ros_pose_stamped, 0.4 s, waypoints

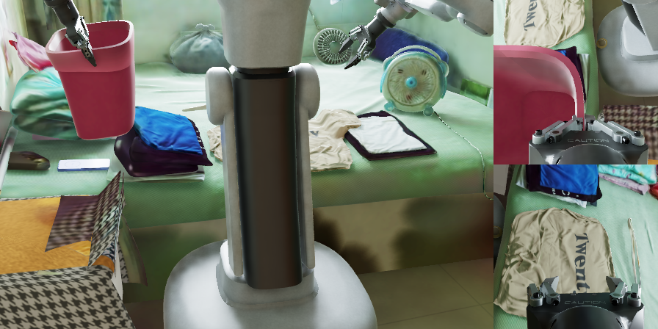R 319 -327 767, 40 53 -75, 89 -1 46, 74. L 128 413 833, 24 -31 -92, -97 0 -25, 4. Camera -1239 250 1149, 90 -15 -42, -17 -99 0
right_pose: {position: {x: 0.3187, y: -0.3275, z: 0.7673}, orientation: {x: -0.615, y: -0.705, z: -0.352, w: 0.026}}
right_gripper: {position: 0.0738}
left_pose: {position: {x: 0.1278, y: 0.4125, z: 0.8328}, orientation: {x: 0.680, y: -0.705, z: 0.198, w: 0.021}}
left_gripper: {position: 0.0042}

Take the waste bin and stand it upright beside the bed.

right_pose: {position: {x: 0.3242, y: -0.2918, z: 0.8013}, orientation: {x: -0.488, y: -0.820, z: -0.299, w: 0.003}}
right_gripper: {position: 0.0717}
left_pose: {position: {x: 0.2024, y: 0.3465, z: 0.8350}, orientation: {x: 0.496, y: -0.844, z: 0.198, w: 0.044}}
left_gripper: {position: 0.0000}
